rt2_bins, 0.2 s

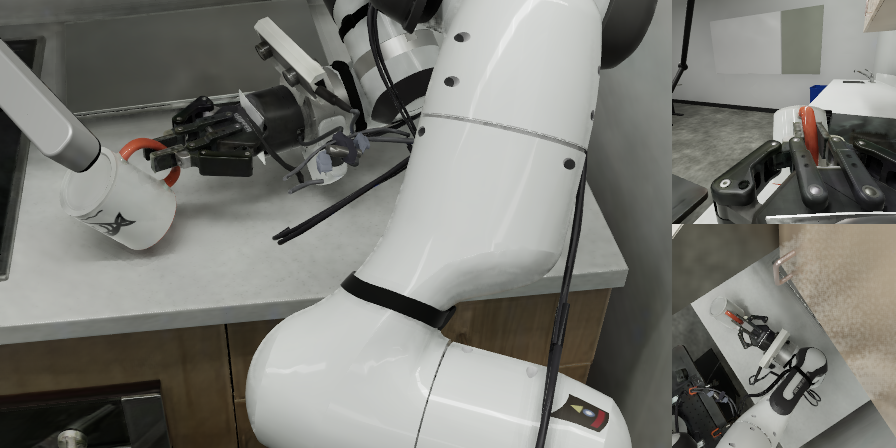R 484 215 295, -41 91 4, 91 41 0, 16. Camera -404 100 990, 74 -7 -67, -9 -100 0

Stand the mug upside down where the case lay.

0 132 117 127 124 127 127 255
